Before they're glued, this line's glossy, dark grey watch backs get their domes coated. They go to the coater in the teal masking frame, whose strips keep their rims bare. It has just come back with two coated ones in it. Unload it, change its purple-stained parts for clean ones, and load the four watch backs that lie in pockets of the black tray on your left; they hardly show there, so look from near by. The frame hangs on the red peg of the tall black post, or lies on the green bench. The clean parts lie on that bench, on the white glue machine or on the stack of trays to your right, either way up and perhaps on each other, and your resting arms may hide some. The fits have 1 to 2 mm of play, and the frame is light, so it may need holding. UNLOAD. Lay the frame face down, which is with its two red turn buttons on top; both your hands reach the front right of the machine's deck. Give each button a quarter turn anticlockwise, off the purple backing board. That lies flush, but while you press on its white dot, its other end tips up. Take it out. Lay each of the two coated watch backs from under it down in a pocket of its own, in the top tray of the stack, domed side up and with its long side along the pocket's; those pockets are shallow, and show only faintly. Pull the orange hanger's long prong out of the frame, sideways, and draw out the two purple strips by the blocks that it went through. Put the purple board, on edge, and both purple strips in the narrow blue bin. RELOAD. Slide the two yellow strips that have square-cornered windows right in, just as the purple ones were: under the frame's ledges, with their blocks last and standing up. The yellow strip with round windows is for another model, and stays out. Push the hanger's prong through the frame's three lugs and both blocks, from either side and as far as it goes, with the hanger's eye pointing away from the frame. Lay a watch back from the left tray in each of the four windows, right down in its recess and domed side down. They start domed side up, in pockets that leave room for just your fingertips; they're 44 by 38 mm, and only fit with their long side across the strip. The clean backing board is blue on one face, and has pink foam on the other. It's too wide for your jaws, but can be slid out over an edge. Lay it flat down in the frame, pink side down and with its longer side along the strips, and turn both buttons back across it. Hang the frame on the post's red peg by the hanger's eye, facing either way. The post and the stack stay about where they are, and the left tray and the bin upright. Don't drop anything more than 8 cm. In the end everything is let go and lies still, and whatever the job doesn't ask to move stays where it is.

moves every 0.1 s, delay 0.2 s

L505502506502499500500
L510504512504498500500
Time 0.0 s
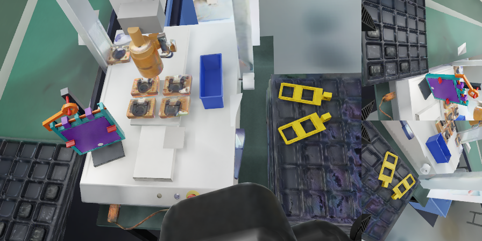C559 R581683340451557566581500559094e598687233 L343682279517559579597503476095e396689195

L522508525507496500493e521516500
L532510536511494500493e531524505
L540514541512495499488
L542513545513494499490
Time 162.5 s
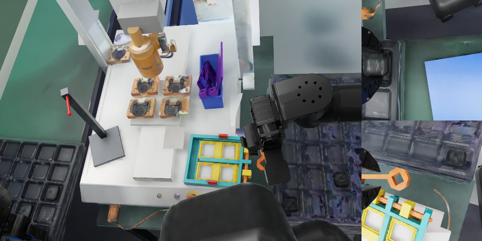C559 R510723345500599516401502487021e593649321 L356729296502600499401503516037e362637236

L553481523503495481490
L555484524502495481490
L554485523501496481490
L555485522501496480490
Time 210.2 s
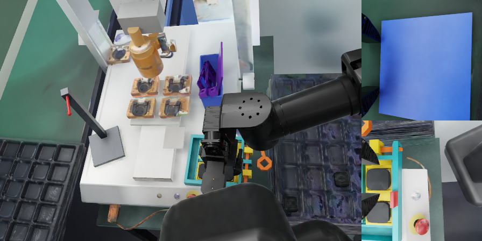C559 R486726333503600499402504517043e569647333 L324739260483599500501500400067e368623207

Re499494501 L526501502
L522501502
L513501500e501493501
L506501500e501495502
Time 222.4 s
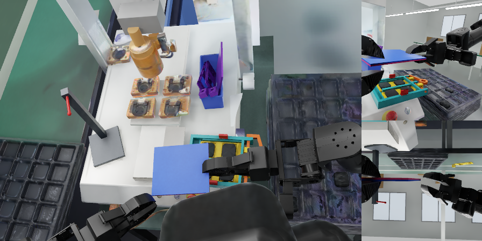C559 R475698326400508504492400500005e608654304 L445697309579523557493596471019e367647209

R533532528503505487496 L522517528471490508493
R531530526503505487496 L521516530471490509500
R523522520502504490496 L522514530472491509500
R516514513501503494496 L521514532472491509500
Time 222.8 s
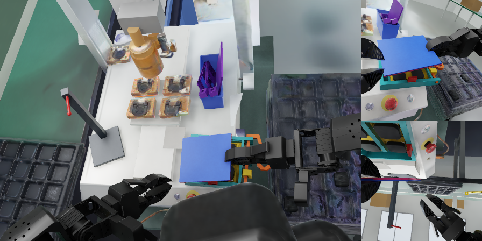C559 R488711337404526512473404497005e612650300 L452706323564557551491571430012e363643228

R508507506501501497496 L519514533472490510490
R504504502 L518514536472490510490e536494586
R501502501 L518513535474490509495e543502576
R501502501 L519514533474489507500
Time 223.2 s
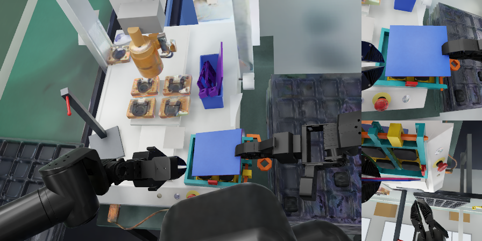C559 R493716342407533515466406497005e613649299 L459714335548583527497533406003e370636264

R501501501 L513510524481492506500
L507507517489495504500
L503505507494498501500
L501502502
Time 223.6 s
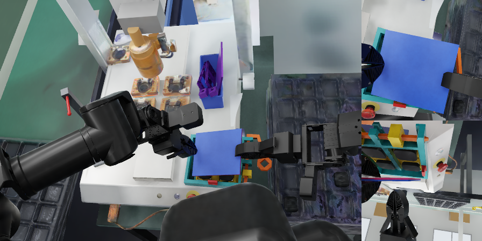C559 R493716342407533515466406496005e613649299 L466718346537593504507502400000e386636288

L500502498
L501502498
L501502498
L501502498
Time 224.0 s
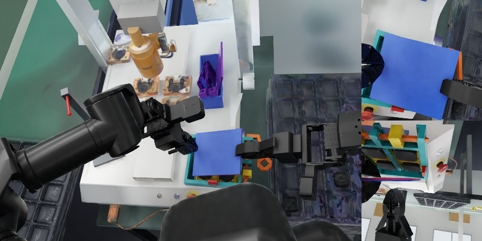C559 R494716342407534515466406496005e613649299 L466719348536593502509499400000e389636290

L501501498
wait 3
R497505500
R494509500501499500496
R494509498
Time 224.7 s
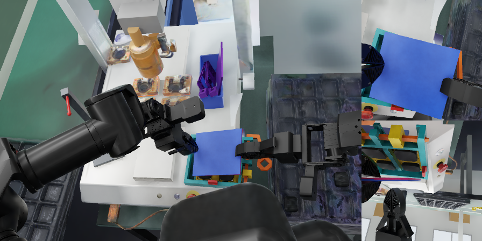C559 R493716342407534516465406496005e612649299 L466719347536593502509498400000e389636290

R496507497
R498505496499501501496
R499503495497501501496
R498503496496501501496
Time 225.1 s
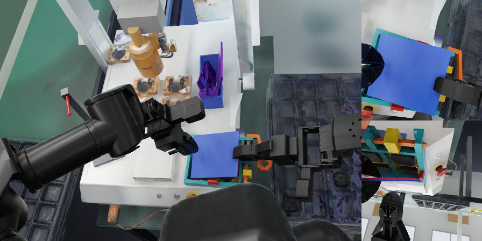C559 R492719342407534515465406495005e611651301 L466719347536593501509498400000e389636290

R498503498495502501496
R498505499494502501496
R498506500495502501496
R497506501497501500496 L500506500
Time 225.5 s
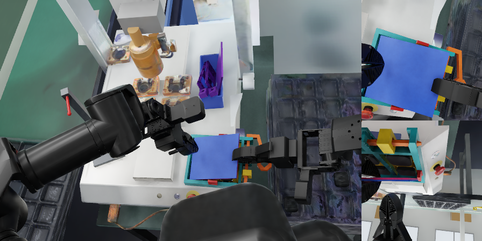C559 R491720341407533515467406501005e611652301 L466719347536593501509498400000e389636290

R497505502 L500511500501499500500
R498503501 L499518500
L499522498
L499520498501499500500
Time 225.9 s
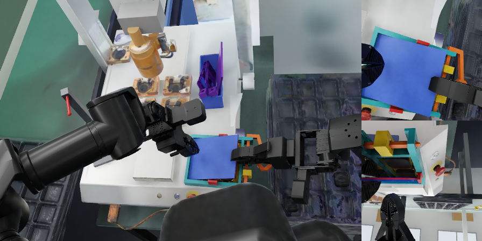C559 R490722341407534515467406505005e610653302 L466721347537593502509499400000e389637290

L499516500
L499510501
L498507501
L499503502e499507498
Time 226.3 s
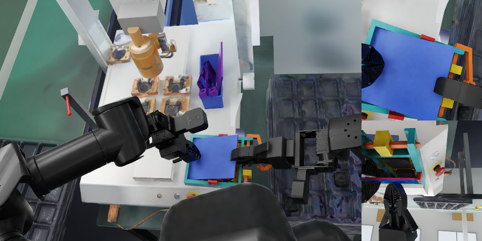C559 R490723341407534515467406505005e609653302 L467729346537593503510499400000e389642290

L499503502e499506499
L499503500
L499503500
L499503500
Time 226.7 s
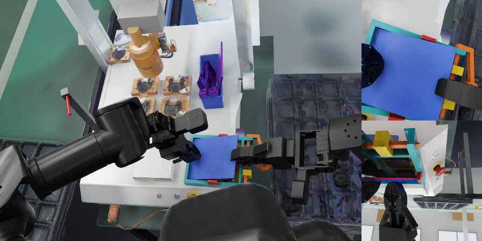C559 R490723341407534515467406505005e609653302 L466730346537593503510500400000e389643290

L499503500
L499502500
L499502500
R500500500500500500514 L499503500
R500500500500500500514 L499503500
R500500500500500500511 L499502500
R500500500500500500505 L499502500
L499502500
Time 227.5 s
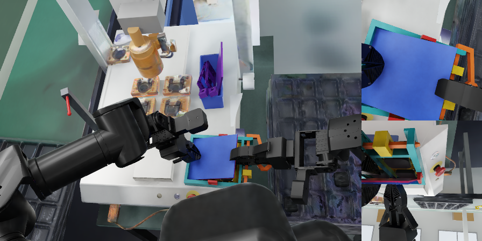C559 R490723341407534516467406505015e609653302 L466730346537593503510500401000e389643290

L499502500
L499502500
L499502500
L499502500
R508496499 L499502500
R517494498 L499502500
R520492498 L499502500
R519492498 L499502500
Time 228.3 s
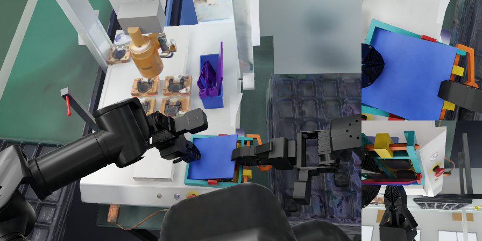C559 R492722341407534515467406506017e610652301 L466730346537593504510500401000e389643290

R511494498 L499500500
R503497500 L499499500
R499498499 L499497500
L499496500
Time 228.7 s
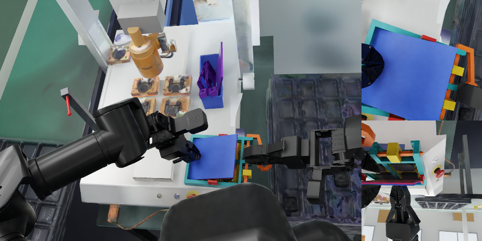C559 R498720340407534516466406506017e614649297 L466730346537593504510500401000e389643290

L499492501
L499489501
L499485502
L499483502
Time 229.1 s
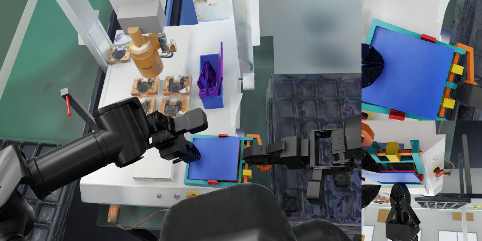C559 R498720340407534516466406506017e614649297 L466729346536593503510499401000e389642290

L499488503
L499495502
L499498501
L499498502
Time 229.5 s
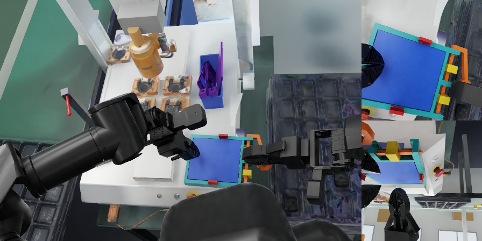C559 R498720340407534516467406506017e614649297 L466724346537593503510500401000e388640290

L499498502
L499498502
L499498502
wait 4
R499499500502497498500 L500498500501498498500
R498498499505494496500 L499496500502495496500
R496497499511487490500 L498493499503489491500
R495496497516481485500 L497491499504484487500
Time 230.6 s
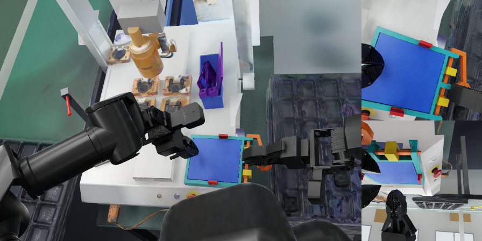C559 R498720339407535513465406502017e613649297 L466723347538592506513501401000e386641288

R492491500520478483508 L494495499505481484500
R491492499521476482508 L495499498505480482500
R487492497522475482507 L495507496504481483500
R485494496522475481500 L496511496504483485500e485530463
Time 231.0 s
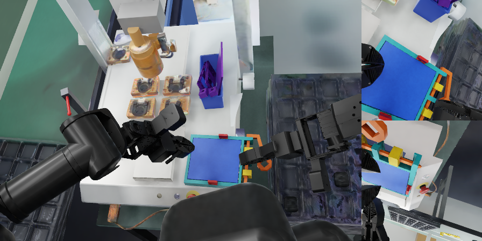C559 R496719337416555497449420468021e610646303 L464719349552582524537504407000e377647276

R480496491522474481500 L498511495502488490500e492523474
R478499489522473481500 L500509495501493493500
R475502486521473481500 L502503498501497496500
R473504486522474481500 L501503497
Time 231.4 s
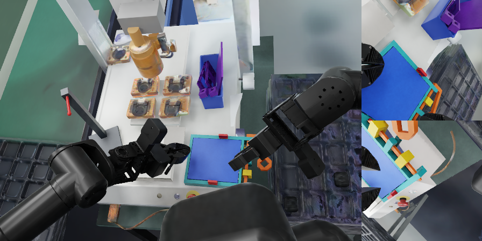C559 R490718334439579491450453427026e597643317 L461722348559570541557500418000e371656264

R475506486520476482500 L502500499
R477506486517478484500 L502501499
R484504491512485489500 L501501498
R490503495507491493500 L501501498
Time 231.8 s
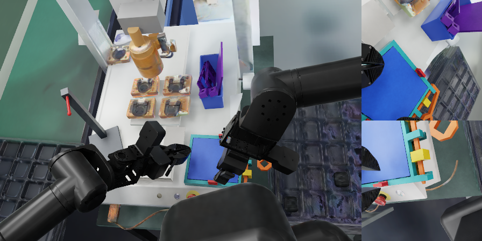C559 R480720328465594500474491404026e574637332 L461723348559568543558500419000e371658262

R496502499503497496500
hold
hold
hold
